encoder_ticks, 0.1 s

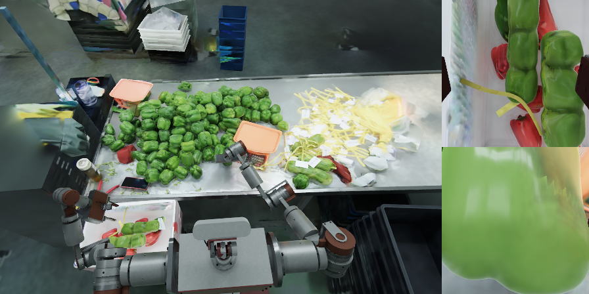R joints 154 -104 -115 -44 5 85 28, 666 -67 50, 42 -1 -91, -1 -100 0, 83. L joints -101 -54 67 -116 -75 129 68, 335 572 139, 1 -44 -90, -100 0 -1, 72. Camera -134 -2 1368, 57 -2 -82, -7 -100 -3
3802,859,741,1543,2101,3019,2369,83,903,1431,2814,727,1196,3521,2821,72

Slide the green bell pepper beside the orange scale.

3803,858,742,1549,2100,3018,2372,84,903,1431,2814,727,1196,3521,2821,71
